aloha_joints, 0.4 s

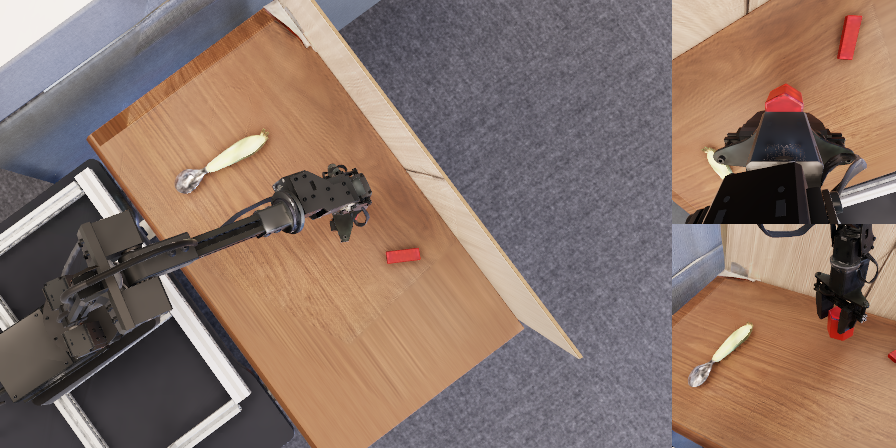R joints -9 25 10 0 57 15, 345 -59 70, -3 0 -100, -39 -92 1, 38. Camera 294 -129 1064, 4 5 -100, 84 -55 0
[-0.158, 0.440, 0.168, -0.004, 0.987, 0.261, 0.68]

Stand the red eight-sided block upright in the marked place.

[0.011, 0.519, 0.089, -0.002, 0.970, 0.456, 0.00]
